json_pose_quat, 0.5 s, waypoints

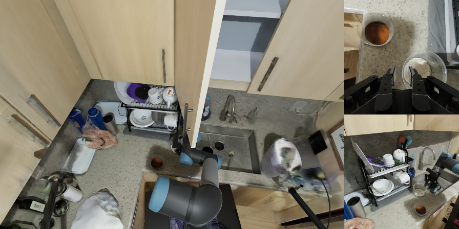R 403 136 153, 16 36 -92, 99 -6 15, 25. Camera -156 133 1300, 60 4 -80, 6 -100 0
{"arm": {"position": [0.403, 0.136, 0.153], "rotation": [0.074, -0.703, -0.683, -0.184], "gripper": 0.025}}

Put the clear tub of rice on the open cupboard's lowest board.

{"arm": {"position": [0.414, 0.119, 0.125], "rotation": [0.118, -0.734, -0.632, -0.217]}}
